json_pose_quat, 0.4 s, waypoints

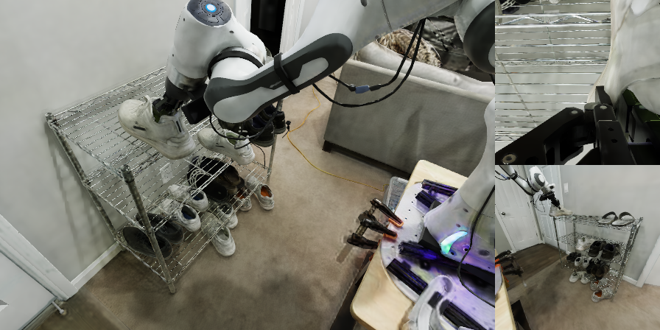R 750 300 251, 55 -7 -83, 4 100 -5, 11. Camera 220 673 661, 42 -58 -70, -79 -61 4
{"arm": {"position": [0.750, 0.300, 0.251], "rotation": [0.287, 0.011, 0.957, -0.031], "gripper": 0.011}}

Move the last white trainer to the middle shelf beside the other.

{"arm": {"position": [0.745, 0.298, 0.262], "rotation": [0.285, 0.012, 0.958, -0.033], "gripper": 0.000}}
